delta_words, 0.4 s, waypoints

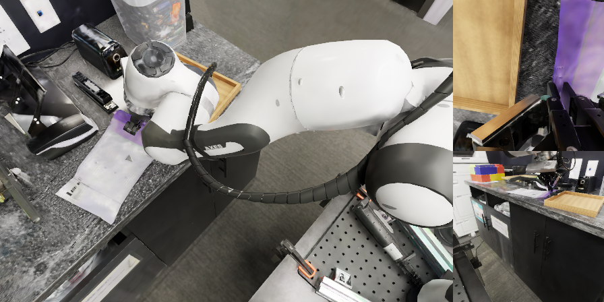R -233 671 468, -33 91 27, -43 11 -90, 8. Camera 715, 0 87 49, 100 0 0

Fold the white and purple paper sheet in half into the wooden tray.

R right 15 up 68 near 3 tipnear 1 cw 2 tipright 2 close 8
